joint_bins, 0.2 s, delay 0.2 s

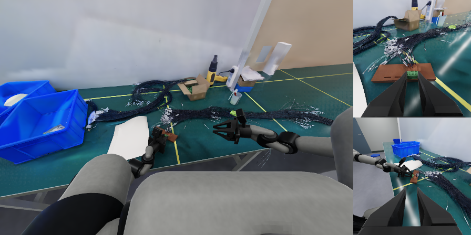R joints -33 83 -69 -115 45 -35 -35, 381 -119 186, 26 94 -22, 96 -26 0, 25. L joints 34 47 -8 -131 18 6 -5, 444 126 35, 83 -46 -31, -48 -88 -1, 24. Torso joints 606. Base. Camera 63 58 592, 69 0 -72, 0 -100 0

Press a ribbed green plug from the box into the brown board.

128 128 128 128 128 128 128 73 124 131 120 123 113 140 139 0 128 128 128 129
